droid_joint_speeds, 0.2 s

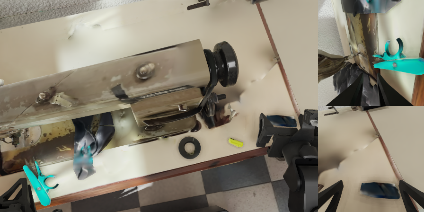R joints -2 5 -7 -104 -4 -6 50, 449 -298 47, 82 -16 -55, -21 -98 -2, 90. L joints 4 -52 -25 112 -25 -30 -33, 409 307 57, 81 -4 -59, -58 7 -81, 22. Camera 371 13 677, 25 -5 -97, -19 -98 0

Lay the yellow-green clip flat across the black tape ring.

[0.07, 0.33, 0.02, -0.17, -0.53, 0.48, 0.16, 0.09, 0.00, 0.00, 0.00, 0.00, 0.00, 0.00, 0.00, 0.76]
